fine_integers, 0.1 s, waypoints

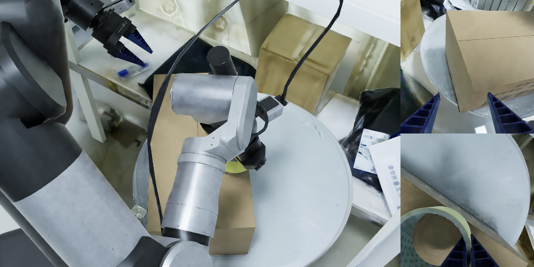R 363 -138 239, 39 13 -91, 31 -95 0, 7. L 245 267 219, 66 -54 -52, -54 -83 16, 60. Camera 111 -539 958, 20 56 -80, 94 -34 0
36300,-13803,23916,-29706,-4634,-6329,728,24453,26735,21899,23574,-5839,12342,6016

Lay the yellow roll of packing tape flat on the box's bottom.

32567,-10876,22916,-29514,-5175,-6262,92,24433,26748,21975,23588,-5789,12354,6045
